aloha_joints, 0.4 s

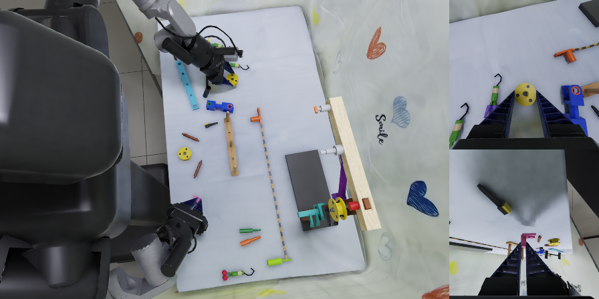R joints 30 -22 20 -135 -35 60 44, 177 -71 51, 31 49 -81, -84 53 0, 10. L joints -10 83 -54 -110 -7 20 7, 342 356 41, 63 -16 -76, -25 -97 -1, 46. Camera 254 -169 970, 3 27 -96, 99 -12 0
[-0.177, 1.457, -0.943, -1.923, -0.116, 0.343, 0.121, 0.44, 0.528, -0.386, 0.346, -2.350, -0.605, 1.041, 0.772, 0.10]

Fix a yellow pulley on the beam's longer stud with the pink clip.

[-0.078, 1.473, -0.838, -2.111, -0.288, 0.488, 0.068, 0.30, 0.530, -0.387, 0.346, -2.355, -0.607, 1.042, 0.772, 0.00]
